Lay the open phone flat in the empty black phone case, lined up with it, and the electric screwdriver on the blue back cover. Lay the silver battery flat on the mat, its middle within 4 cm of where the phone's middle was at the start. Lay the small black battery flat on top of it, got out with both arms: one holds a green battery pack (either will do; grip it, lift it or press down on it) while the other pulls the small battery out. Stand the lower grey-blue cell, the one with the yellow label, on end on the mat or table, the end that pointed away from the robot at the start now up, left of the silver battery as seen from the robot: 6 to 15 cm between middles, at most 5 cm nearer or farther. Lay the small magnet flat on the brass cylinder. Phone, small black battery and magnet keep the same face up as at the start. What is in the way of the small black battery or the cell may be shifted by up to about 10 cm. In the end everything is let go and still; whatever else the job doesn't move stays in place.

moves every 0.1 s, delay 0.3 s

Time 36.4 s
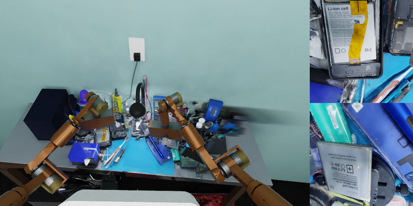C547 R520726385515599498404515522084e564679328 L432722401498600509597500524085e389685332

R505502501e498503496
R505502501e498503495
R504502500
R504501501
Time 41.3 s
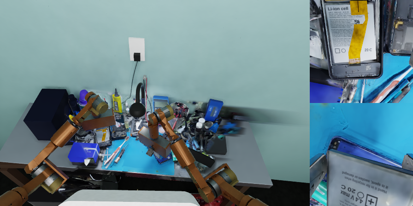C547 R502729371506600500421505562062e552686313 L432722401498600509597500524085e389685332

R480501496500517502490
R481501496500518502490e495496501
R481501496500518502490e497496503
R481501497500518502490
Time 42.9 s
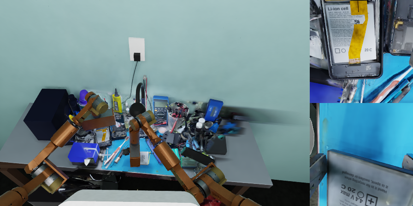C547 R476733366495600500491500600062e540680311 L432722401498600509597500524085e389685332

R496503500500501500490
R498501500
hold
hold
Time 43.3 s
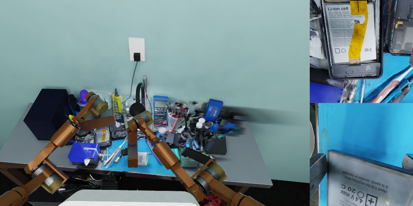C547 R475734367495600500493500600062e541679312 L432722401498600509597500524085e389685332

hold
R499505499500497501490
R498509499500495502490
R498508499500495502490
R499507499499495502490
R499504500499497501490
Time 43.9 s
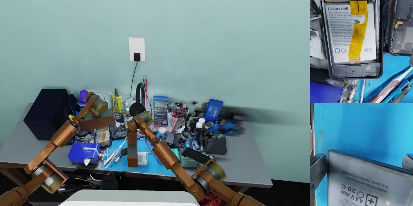C547 R474735367494600501489499599062e541679312 L432722401498600509597500524085e389685332

R500504500
R500505500e506501505
R499505500e507501506
R500505500500499500490
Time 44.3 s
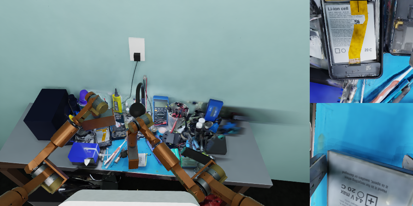C547 R473738366492600499485500599062e542680312 L432722401498600509597500524085e389685332

R500503500
hold
hold
hold
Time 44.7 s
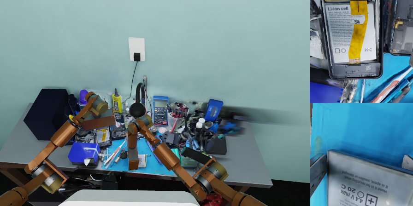C547 R473740366492600499484500599062e543680313 L432722401498600509597500524085e389685332

hold
R500500500500500500520
R500501500500500500520
R500500500500500500511
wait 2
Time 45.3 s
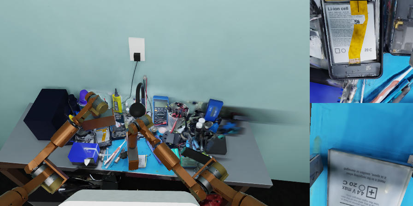C547 R473740366492600499484500599082e543680313 L432722401498600509597500524085e389685332

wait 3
R500492500
R500483500
R502476498
R504472497
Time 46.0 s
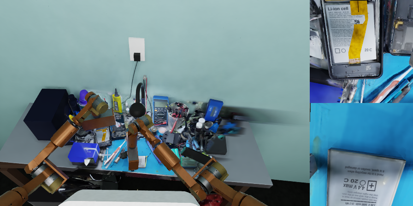C547 R473739366492600499484500599082e543680313 L432722401498600509597500524085e389685332

R503483498
R501495500
R500500500
hold
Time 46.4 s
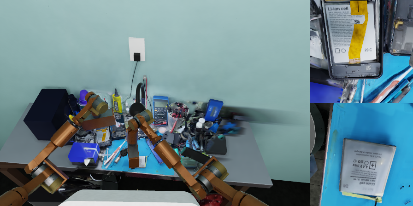C547 R474729365492600499483499599082e543679314 L432722401498600509597500524085e389685332

R505498498501507505500 L505495494503507500460
R510495496503514509500 L511491488506515499460
R513496494503516509500 L512491486507518499460
R513497494502515509500 L511492485506517499460
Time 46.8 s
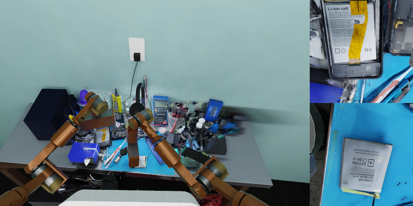C547 R474728365489599501488498599082e545682312 L433720400498599511598499521066e389685331

R513497495502515510500e526524486 L512491485506517499465
R513496495502516510500e528523487 L512491485506518499482
R514496495503516509500 L512491485506518499500
R513496494503516509500 L512491485507517499500
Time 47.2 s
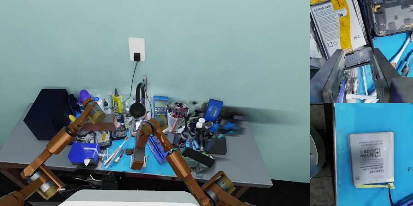C547 R479726363476597508512494599082e552692304 L438716394504598521600497494000e385689327

R513496495502516510500e525519482 L512492485507517499500
R513496495502515510500e528517485 L513493486506517500500
R514497496503515509500 L514493487506517499500
R514498495503516509500 L516494488506518499500
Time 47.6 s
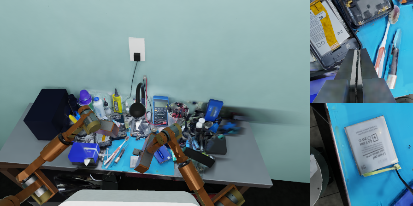C547 R484724360465592519537494593082e561701296 L443712388512595529595498468000e380691324

R514498494503516510500e525515478 L521496487508516496500
R513499495502516510500e528513481 L526497486509514492500
R518500495505514508500 L529500486508514491500
R521500494509513507500 L530502488508514491500e497514478
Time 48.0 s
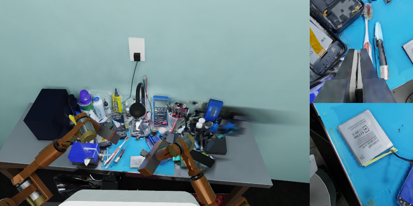C547 R489723359459586531555496583082e569707287 L450710383521592533585500447000e377692322

R524502492511513507500 L531502489508514490500e498514478
R525504492511514506500e537511461 L532503488507514490500
R526506491511514506500e537508462 L532503489508514491500
R526506492512513506500 L532503489508513491500
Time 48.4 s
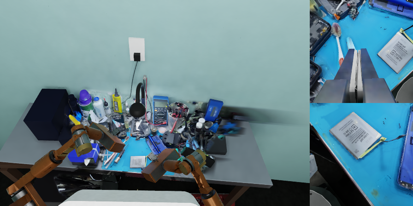C547 R498722356457575551573497568082e581713272 L463709378543582538570497428000e374698313

R527507492511513506500 L531503489508513491500
R526507492511513505500 L531503490508514491500
R525506492511513505500 L533505494503511492500
R524506492510512506500 L534506498498508493500
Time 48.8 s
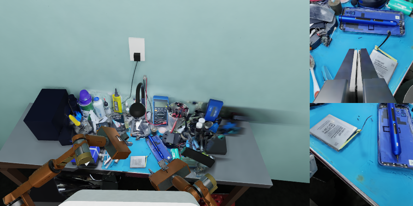C547 R508723354463560571586494550082e593715252 L477709373562570537553498415000e372701307

R515505494506507504500e508495471 L523504500498505496500
R513504494505506502500 L522504505494502498500
R515502496507508503500 L529507508489501499500
R517505494507509504500 L533506509488501499500
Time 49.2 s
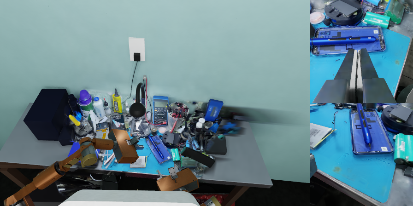C547 R517725351471548583593494535082e597714234 L488712371572563529542495409000e374702307

R516505494508509504500 L532506509488501499500
R517505495508509504500e491489470 L533506510487501499500
R516504495507509504500e492490478 L532506511488501499500
R521504497506508502500 L532508509491501499500
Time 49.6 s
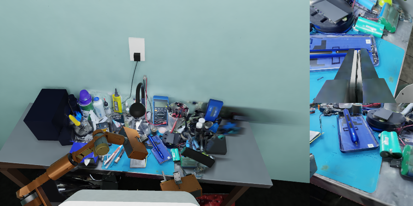C547 R524726349480535591597497522082e595710221 L502716374573566517539479410000e386698315

R524506497503507501500 L531511507494501499500
R523506498502507500500 L527511504495500499500
R513503499502504500500e512503505 L516506502497500499500
R511503499501503499500e520506511 L513506501e505492508
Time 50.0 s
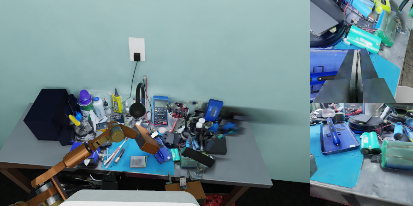C547 R533728348490527596600500510082e592706212 L514720378573568506538466414000e397693321

R513502501501503499500 L513508501e503492509
R512502501501503500500 L511508501
R510502501501502500500 L509506501
R508502500501502500500e513504509 L508505501
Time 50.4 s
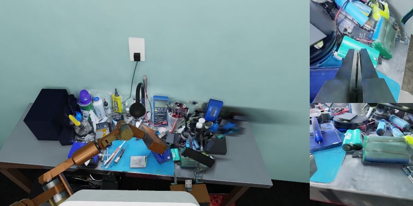C547 R539729348497525597600500503082e595706212 L522723378574567504537464415000e403691323

R506502500e514505511 L507503500
R505501501500501500500 L505503500e499493508
R505501501 L504503500e497493509
R504501500501501500500 L503502502
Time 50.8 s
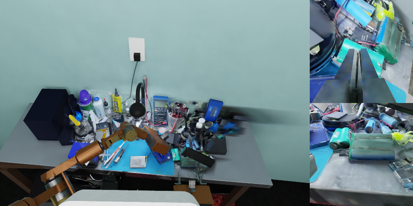C547 R542730348499524597600500500082e597707213 L524725379574567504538463415000e404689324

R504501500501502499500e508503507 L504503501
R504501500e510503509 L504503500
R502500501 L503501500
Le498496505
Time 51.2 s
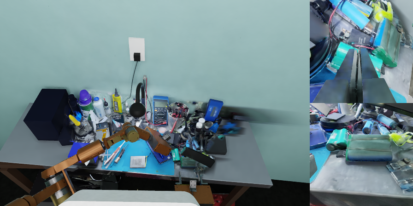C547 R544730348502523597600500498082e600707215 L526726379574567504538463415000e405688326

Le497496505
hold
hold
hold
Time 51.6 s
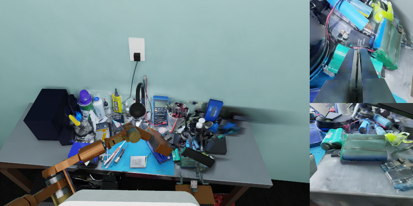C547 R545730348502523597600499498082e601708217 L528727378575567503537463415000e405687326

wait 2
R501507512
R501513522500501500500
R501510519
R500506516
R501505516e503506519
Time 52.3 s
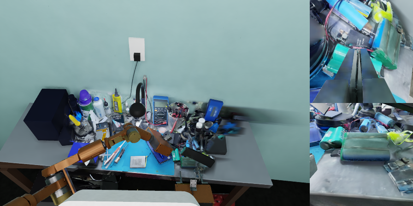C547 R545733352503523597600499498082e601709219 L527727378575567504537463415000e405687327

R501504515e504506519
R501502510
R500501508
R500501508
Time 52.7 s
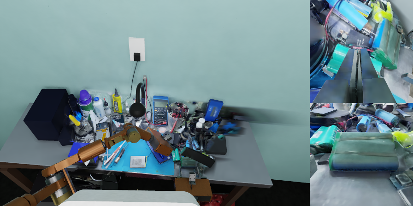C547 R545735359503523597600499497082e601711226 L528727378575567504537463415000e405687327

R500500507
R500500506
R500500505
R500500505e504502510
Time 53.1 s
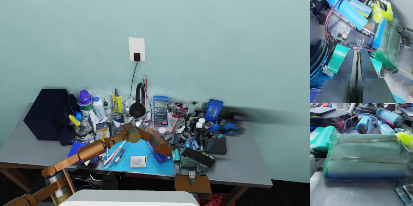C547 R545736361503523597600500497082e601712229 L527727378575567504537463415000e405687327

R500501505e504502511
R500500504
hold
hold
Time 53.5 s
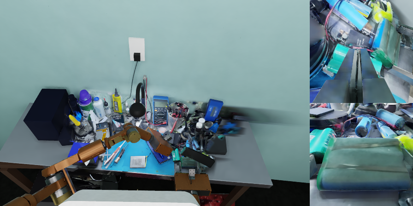C547 R545736364503523597600499497082e602713232 L527727378575567504537463415000e405687327

hold
hold
R500500501500501500478
R500500500500501500478
R500500500500500500488
